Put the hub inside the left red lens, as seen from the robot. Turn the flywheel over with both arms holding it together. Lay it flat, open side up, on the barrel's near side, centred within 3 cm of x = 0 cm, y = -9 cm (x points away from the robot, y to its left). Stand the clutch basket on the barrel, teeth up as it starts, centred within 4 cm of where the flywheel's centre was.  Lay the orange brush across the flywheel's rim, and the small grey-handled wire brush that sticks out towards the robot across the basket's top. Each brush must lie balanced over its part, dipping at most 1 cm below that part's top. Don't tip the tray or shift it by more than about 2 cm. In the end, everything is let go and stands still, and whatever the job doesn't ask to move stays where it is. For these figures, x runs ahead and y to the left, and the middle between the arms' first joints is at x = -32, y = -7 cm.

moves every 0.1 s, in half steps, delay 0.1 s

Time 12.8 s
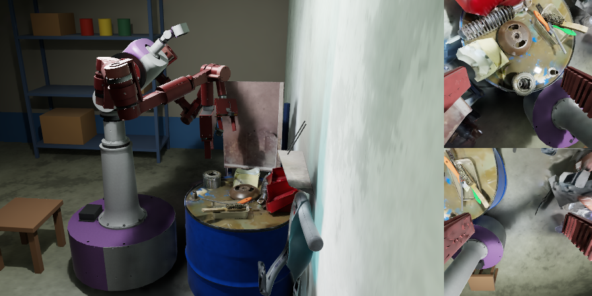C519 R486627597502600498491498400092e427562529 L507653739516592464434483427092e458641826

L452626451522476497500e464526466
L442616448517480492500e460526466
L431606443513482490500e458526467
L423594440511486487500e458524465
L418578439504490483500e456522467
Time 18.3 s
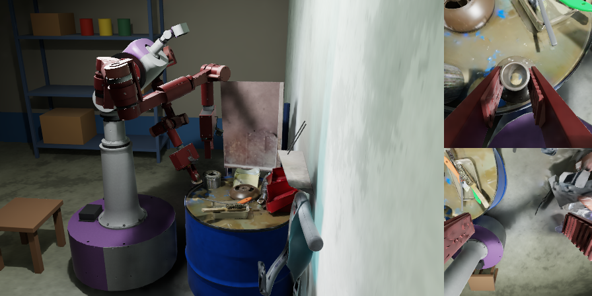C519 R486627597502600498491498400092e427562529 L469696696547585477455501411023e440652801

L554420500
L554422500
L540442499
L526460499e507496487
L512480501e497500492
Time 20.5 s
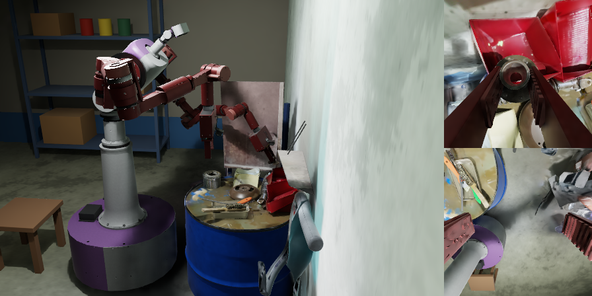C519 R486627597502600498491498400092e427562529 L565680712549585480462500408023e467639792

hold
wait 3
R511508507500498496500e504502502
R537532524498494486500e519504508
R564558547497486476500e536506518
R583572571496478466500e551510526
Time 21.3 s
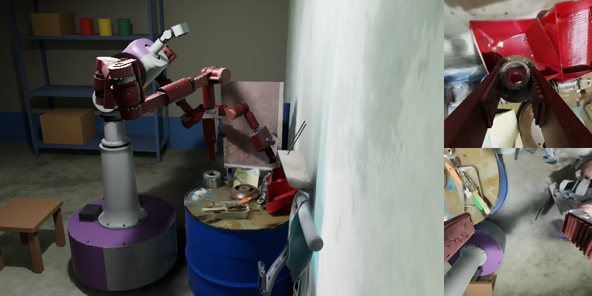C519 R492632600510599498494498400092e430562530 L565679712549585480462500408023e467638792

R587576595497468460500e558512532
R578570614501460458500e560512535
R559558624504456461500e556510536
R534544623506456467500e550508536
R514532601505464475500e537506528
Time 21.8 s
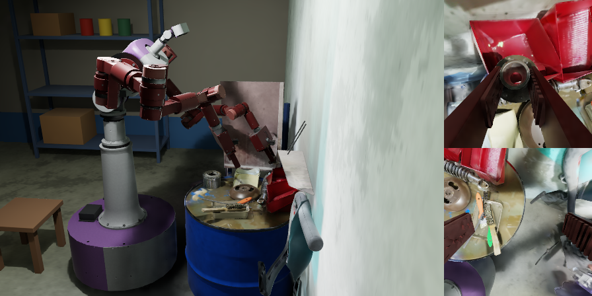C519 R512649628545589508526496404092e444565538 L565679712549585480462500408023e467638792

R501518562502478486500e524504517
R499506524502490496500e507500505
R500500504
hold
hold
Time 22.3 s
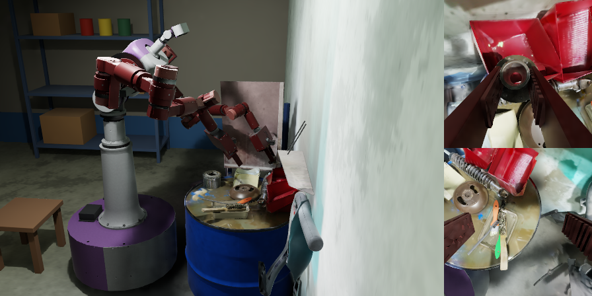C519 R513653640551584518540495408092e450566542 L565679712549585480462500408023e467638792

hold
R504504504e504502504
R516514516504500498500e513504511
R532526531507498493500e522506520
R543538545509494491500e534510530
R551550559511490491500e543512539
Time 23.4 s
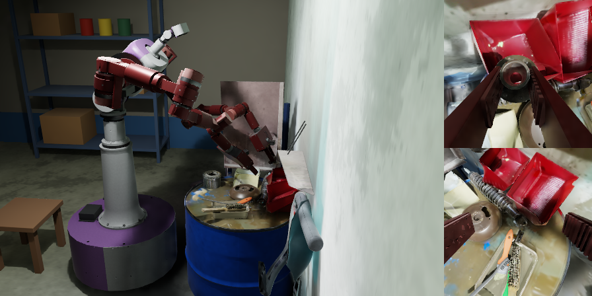C519 R531674665557572539556502417092e466570560 L565679712549585480462500408023e467638792

R504578588505462491500e548518581
R491576584503458494500e544516584
R480572573502456496500e537514580
R473568562498458498500e531512577
R467560550496460500500e524512572
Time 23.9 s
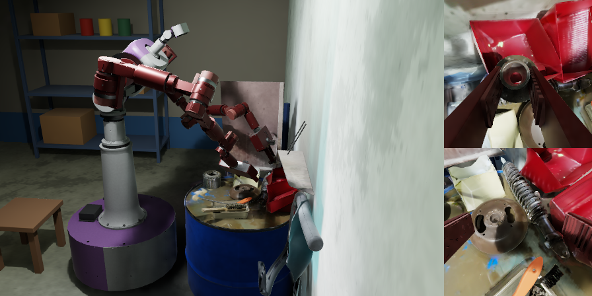C519 R530694686542567561582501443092e477575581 L565679712549585480462500408023e467638792

R468550538494464503500e519508562
R473540525494470503500e514506551
R480528516496478500500e508506535
R487516510498490500500e504502522
R496506502e501500508
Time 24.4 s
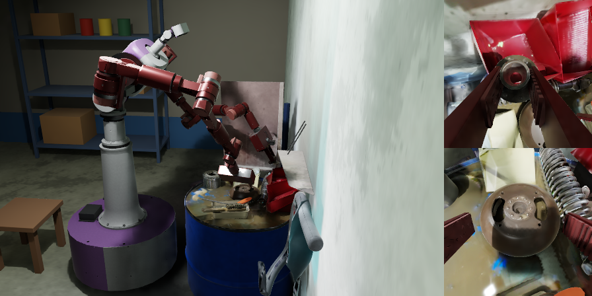C519 R524705693523570567594500467092e481577594 L565679712549585480462500408023e467638792

hold
hold
hold
hold
R502506504500500500472 L508510497
R505510507498500502472 L515520494
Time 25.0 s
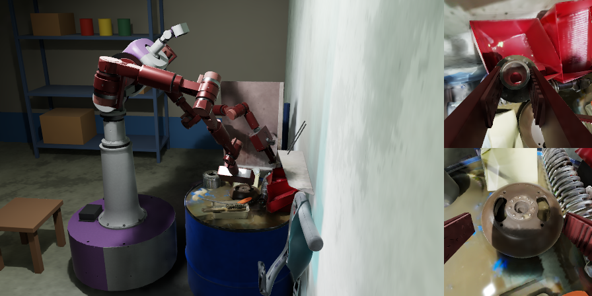C519 R523706694523570567595500468083e482577596 L565680712549585480462500408023e467638791

R505510509498500502491 L515522494
R503512512 L516520496
R507510509 L516520496
R503508506 L512514497e516488502
R503508506 L512514497e519486504
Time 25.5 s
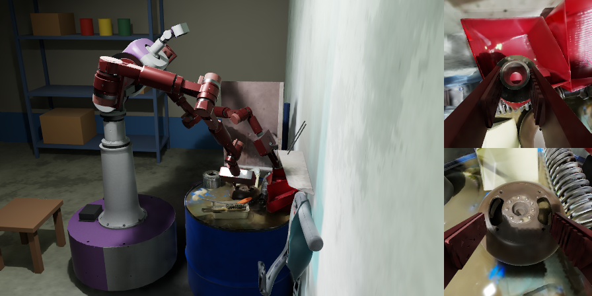C519 R525709696522571567595501468066e482579600 L569685710549585479462500408023e469637790

R505510509 L516518496502498502490
R505510509 L518522496
R505510509 L517520494
R505512509 L517520494
R503508506 L512514497
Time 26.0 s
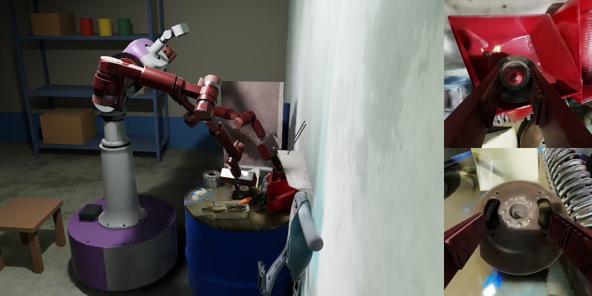C519 R526711698522571567595501467065e482581603 L574691710549585481463500407023e472634788

R503510510 L509514495e511492505
R506516517 L511520495e512490503
R504520520 L514520496
R504520520 L514522496
R506520519 L513522492
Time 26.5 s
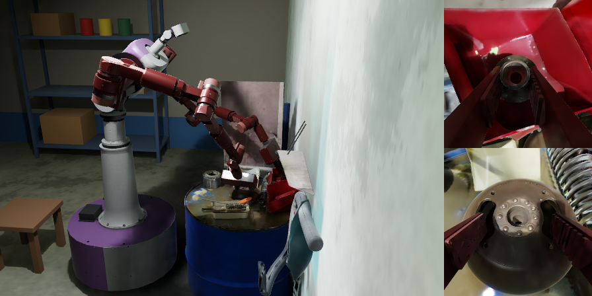C519 R528715702522571567595501467065e482585607 L577696709549585481463500407023e474632787

R504514514 L509514495
R501510510 L508512497
R503512510 L508514497e510490503
R503510510 L506510495e511490505
R501506506 L506506499
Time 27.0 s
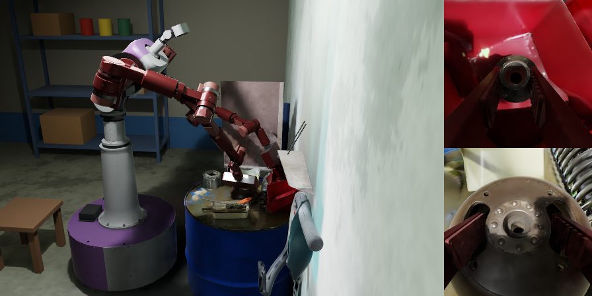C519 R529719705522571567595501467065e481589612 L579700706548585480462500407023e475630784

R500502502500500500460 L504502502500500500515
R500500502500500500460 L500500500500500500515
R500500500500500500460 L500500500500500500507
R500500500500500500460
R500500500500500500460
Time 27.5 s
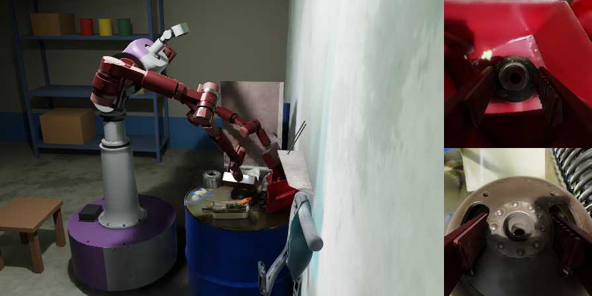C519 R529719705522571567595501468057e481589612 L580701707549585481462500407038e476629784

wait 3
R498492496 L496492502
R493484495 L491482505
R489464489 L479464508
R488444485 L469448514
R495422491 L460432519e498510553
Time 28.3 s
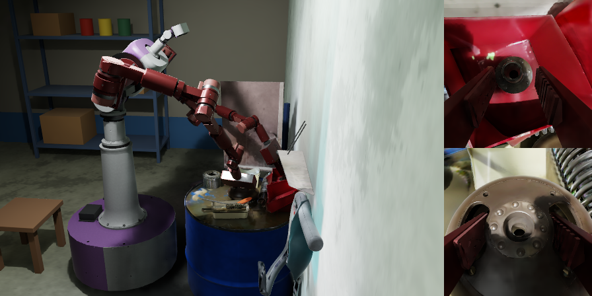C519 R526715703522572566595501468057e482584609 L577693707549585480462500408038e476630788

R500408498 L452418522e498508553
R504406502 L451424544500500500507
R504410500 L449432560500500498507
R504446500 L472464539
R504484502 L495494509
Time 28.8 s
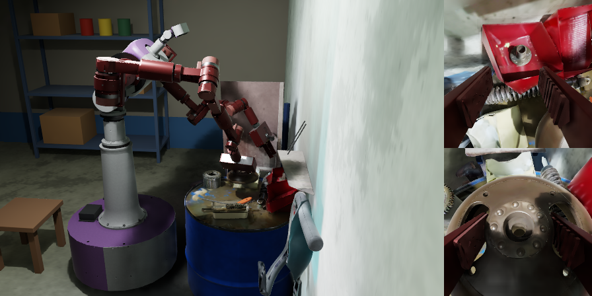C519 R525693703522571566595501468057e484564605 L564674717549585480462500408045e474634802

hold
hold
hold
R496490504502496500490e500494498
R482466514504484500490e500478496
R462434522504470498490e497454492
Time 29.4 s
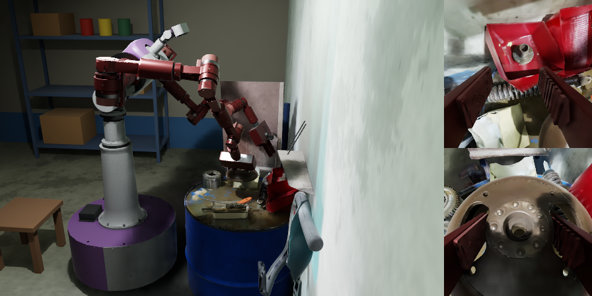C519 R524691704519571568596501472057e484560605 L564674718550585480462500407045e473634803

R442408525506456497490e495436493
R426394519506446497490e491424491
R412388506504442498490e485416492
R402388489502440496490e481412492
R400394471498442498490e475414491
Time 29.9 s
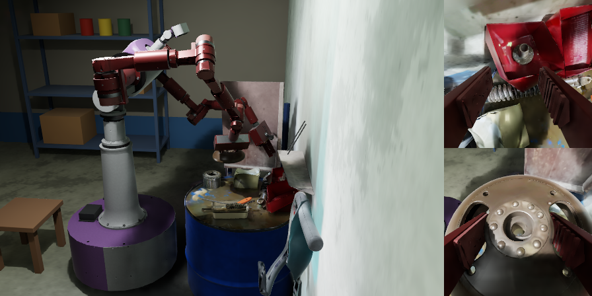C519 R504665707487568572598500518057e482543603 L564674718550585480462500407045e473634803

R407408458496446498490e473422493
R422424453494454499490e475434495
R443444458494466499490e479450494
R467468476498480498490e488472497
R489488491500492500490e496490500
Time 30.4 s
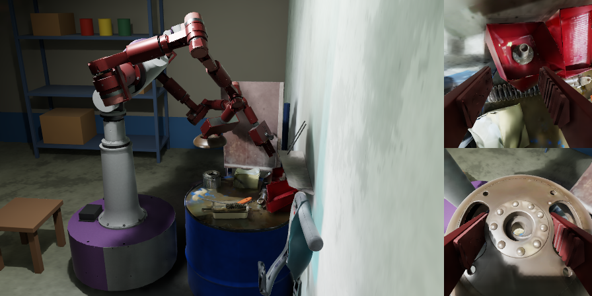C519 R483645697459571557582501557057e476526602 L564674718550585480462500407045e473634803

R500496500
hold
hold
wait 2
L492506501500502502500e494504503
L468520506500510504500e477518511
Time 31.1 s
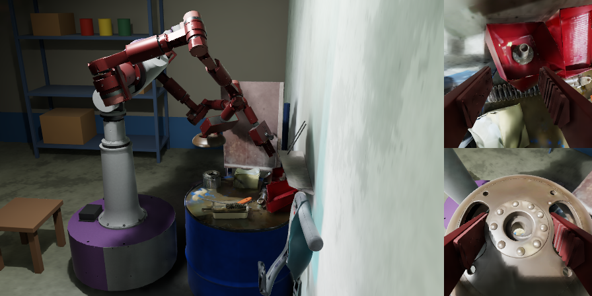C519 R482644696458571556581501559057e476524602 L564674718549585480462500408045e472635804

L439538511501518506500e454536523
L411554516501522508500e431548532
L390560525501528508500e410554539
L373560535501532508500e392556545
L364554542499534508500e379550550
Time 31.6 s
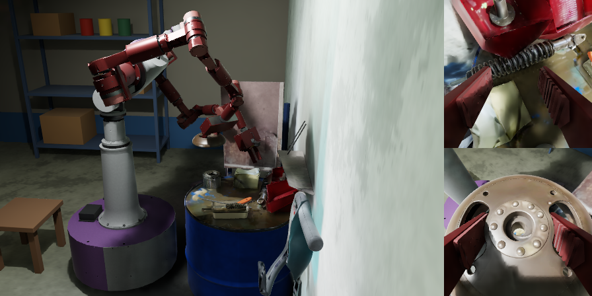C519 R482644696458571556581501559057e476524602 L542686721539587471442499418045e456645811

L361544550499534506500e371542553
L364534558500532502500e365530554
L368524561500530500500e367518552
L380514562502526500500e375506547
L396506558502524500500e392496541
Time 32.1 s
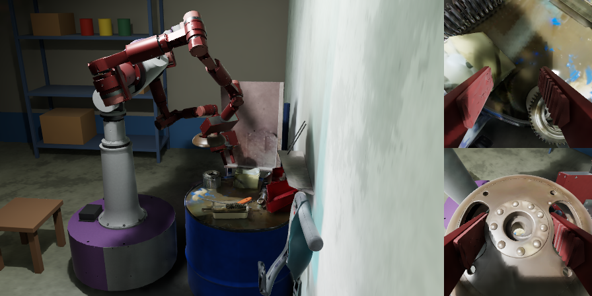C519 R482644696458571556581501559057e476524602 L507694735527588461420498441045e423653824

L415498548502520498500e409492535
L438496537502514498500e433490526
L464498522500508500500e461492515
L487502508e485498506
hold
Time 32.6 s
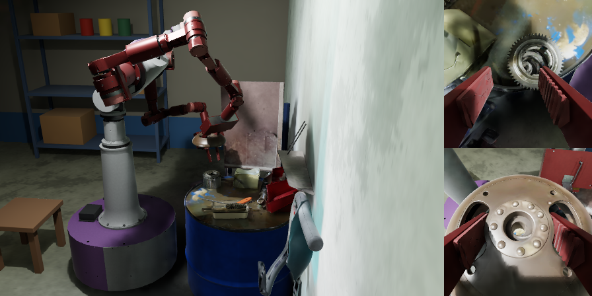C519 R482644696458571556581501559057e476524602 L490694745522588458412499452045e404652831

hold
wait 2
L504510496
L507520491
L507526491
L505524489
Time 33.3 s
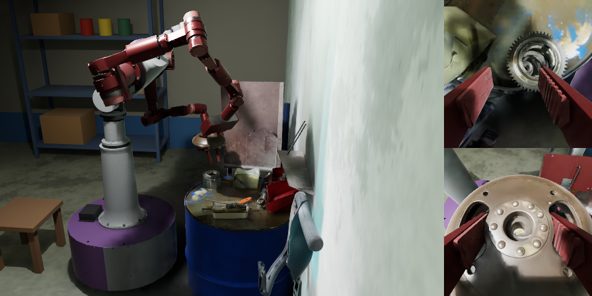C519 R482644696458571556581501559057e476524602 L490697745522588458412499452045e404652830

L507524489
L507524489
L505516493e494504485
L505516493e494504485
L505522489
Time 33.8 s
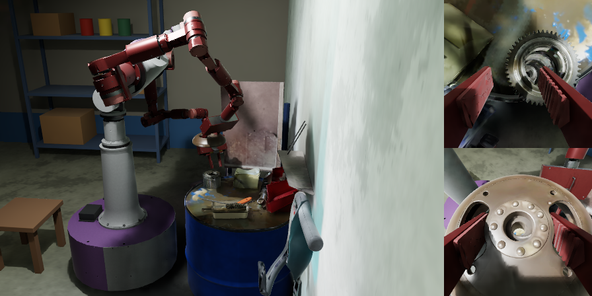C519 R482644696458571556581501559057e476524602 L492702742522588458412499453045e404653828

L505524489
L507522487
L507524487
L503516492
L504512496
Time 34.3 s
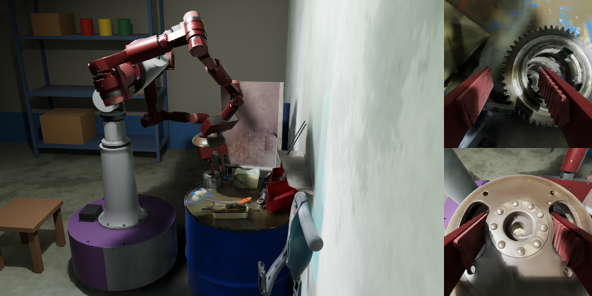C519 R482644696458571556581501559057e476524602 L494709739522588458412499452045e404654825

L503514494
L501510494
L502506496
L502504498502500498460
L502502500502500498460
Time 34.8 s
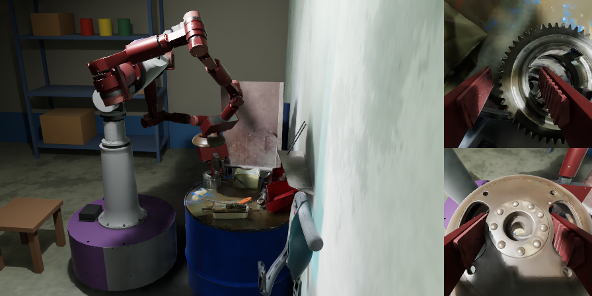C519 R482644696458571556581501559057e476524602 L494711738522588459412499452038e405654824

L500500500500500500469
L500498500500500500469
L500500498500500500469
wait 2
L500492500
L500484500
L509472489500504500490
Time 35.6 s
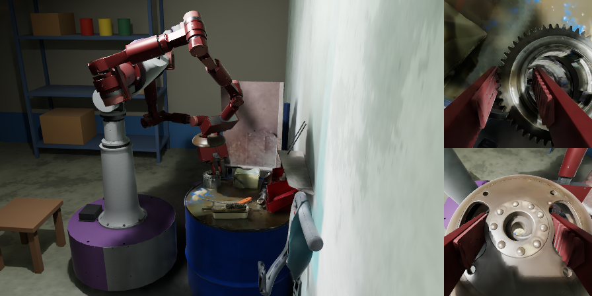C519 R482644696458571556581501559057e476524602 L494711738522589459412500453031e406654823

L518464478500506500490
L539450455498510500490
L555436433498516500490
L564430426498518498490
L564432426500518498490
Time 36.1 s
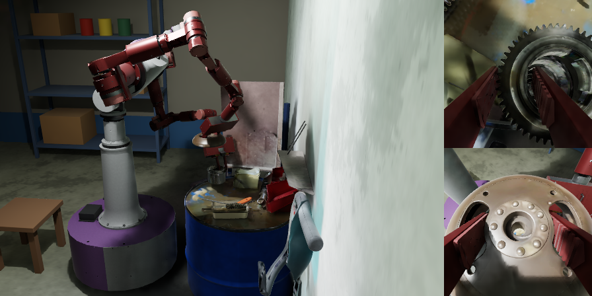C519 R482644696458571556581501559057e476524602 L503699728517589458407500463031e421655817

L550446442500514500490
L537458457498510500490
L520480478
L507492491
hold
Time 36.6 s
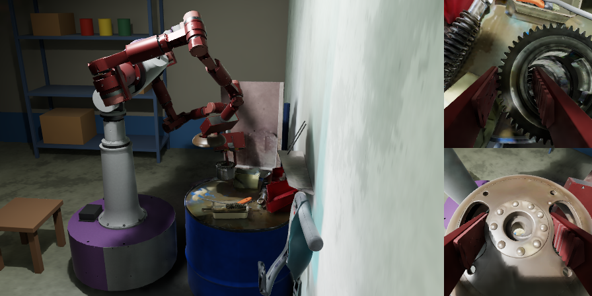C519 R482644696458571556581501559057e476524602 L512689717513589456404500472031e439653807

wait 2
L509506495
L517512490
L521514490
L521514490
L521514490
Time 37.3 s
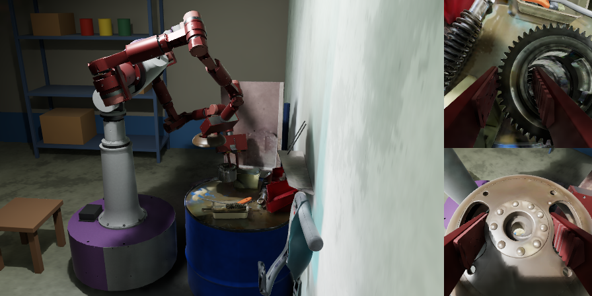C519 R482644696458571556581501559057e476524602 L516692715513589456404500472031e441653806

L521514490
L517510490500502500490
L517510490
L521514490
L521516490
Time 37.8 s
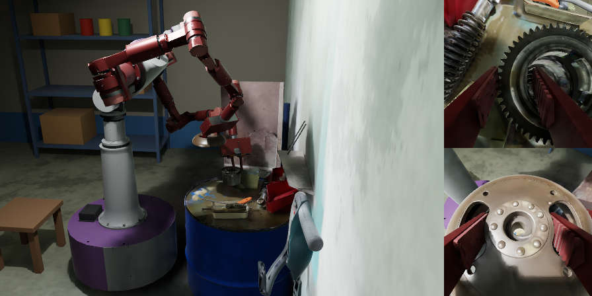C519 R482644696458571556581501559057e476524602 L521696713512589456404500473031e444651803

L521514490498502500490
L521514490
L521514490
L515510492
L515510492500502500490
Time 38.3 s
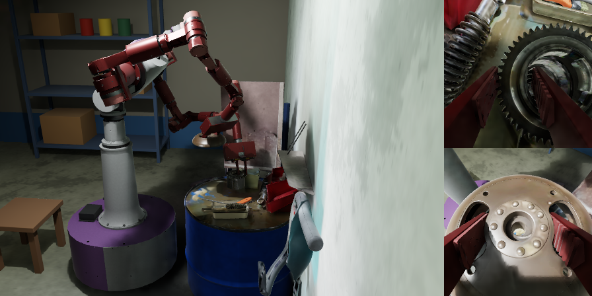C519 R482644696458571556581501559057e476524602 L526700710512589455403499474031e448650801

L519514490
L521514490
L521514488
L521514488500502500490
L521514490
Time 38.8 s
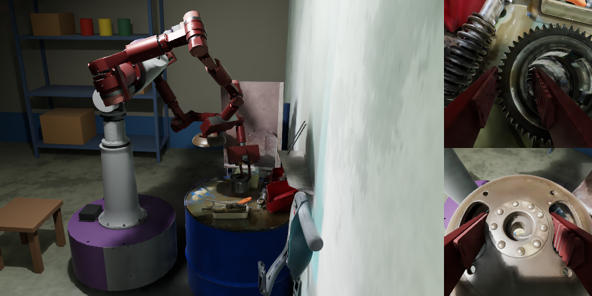C519 R482644696458571556581501559057e476524602 L531704708511589455403499475031e451648798

L519510492
L507516495
L502524498
L500524500
L500518500
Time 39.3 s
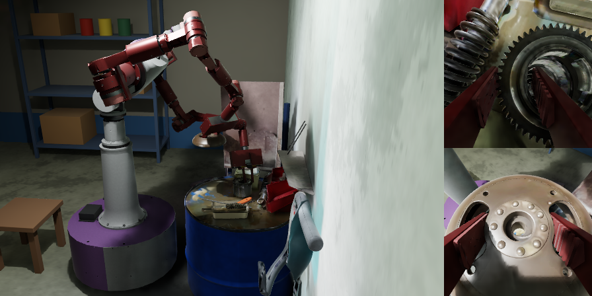C519 R482644696458571556581501559057e476524602 L534709706511589455403500476031e454647796

L500514500e505498509
L500512500e505498511
L500508500
L500506502
hold
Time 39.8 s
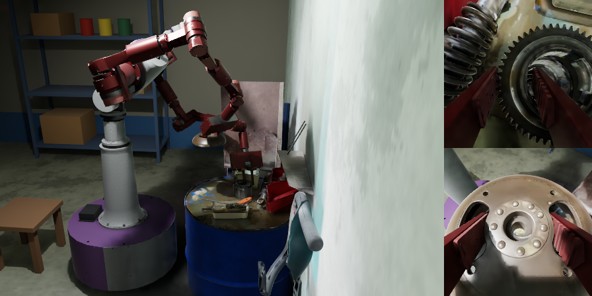C519 R482644696458571556581501559057e476524602 L534711706511588454403499475031e454647797

L500502500500502498515
L500502500500502498515
L500502502500500500508
hold
hold
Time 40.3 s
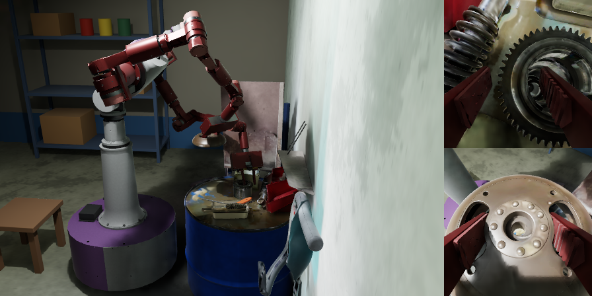C519 R482644696458571556581501559057e476524602 L535711705512588454403500476047e454647797

hold
L498490504
L497480508
L496466517
L495454525
L495456525
L494464521
